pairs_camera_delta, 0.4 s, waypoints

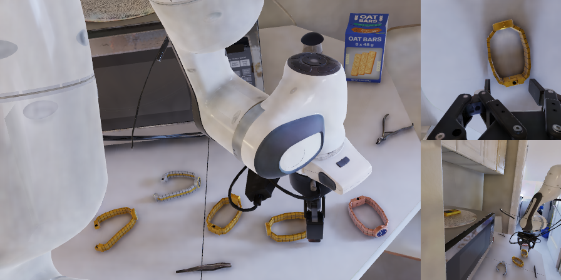R 188 151 813, 16 73 66, 14 -68 72, 60. Camera 691, -15 -73 -66

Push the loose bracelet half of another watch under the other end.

position x=-19 y=-27 z=-16 grip=-1
